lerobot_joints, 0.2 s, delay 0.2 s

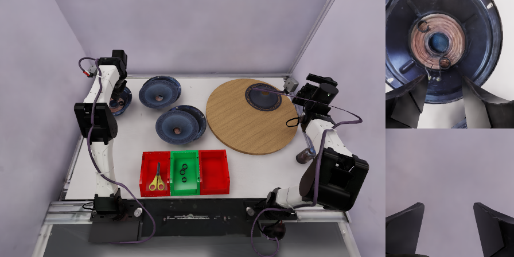R joints -22 84 56 15 1 -88, 425 -514 272, 90 -38 -23, 20 -12 97, 70. L joints 0 137 132 -69 -34 -74, 519 375 130, 23 57 -79, 97 -23 12, 46. Camera -112 10 856, 51 -1 -86, -1 -100 0
{"right_j1.pos": -21.5, "right_j2.pos": 83.8, "right_j3.pos": 55.7, "right_j4.pos": 14.8, "right_j5.pos": 1.4, "right_j6.pos": -87.8, "right_grip.pos": 80, "left_j1.pos": 0.1, "left_j2.pos": 136.8, "left_j3.pos": 132.4, "left_j4.pos": -69.4, "left_j5.pos": -34.2, "left_j6.pos": -73.7, "left_grip.pos": 53}

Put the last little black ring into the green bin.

{"right_j1.pos": -21.5, "right_j2.pos": 83.8, "right_j3.pos": 55.7, "right_j4.pos": 14.7, "right_j5.pos": 1.4, "right_j6.pos": -87.8, "right_grip.pos": 81, "left_j1.pos": 0.7, "left_j2.pos": 136.8, "left_j3.pos": 127.5, "left_j4.pos": -64.3, "left_j5.pos": -33.1, "left_j6.pos": -72.9, "left_grip.pos": 51}
